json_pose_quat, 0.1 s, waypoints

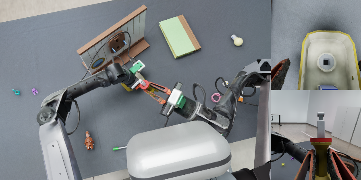R 323 -15 411, 67 73 11, 71 -68 16, 14. L 481 -2 48, 16 -32 -93, -89 -46 0, 89. Camera 164 69 1029, 26 -7 -96, -25 -97 0
{"right": {"position": [0.323, -0.015, 0.411], "rotation": [0.244, -0.588, -0.315, -0.704], "gripper": 0.014}, "left": {"position": [0.481, -0.002, 0.048], "rotation": [0.097, 0.840, -0.511, 0.155], "gripper": 0.089}}

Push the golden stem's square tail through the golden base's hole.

{"right": {"position": [0.324, -0.015, 0.411], "rotation": [0.245, -0.591, -0.316, -0.701], "gripper": 0.000}, "left": {"position": [0.483, -0.008, 0.031], "rotation": [0.101, 0.837, -0.516, 0.156]}}
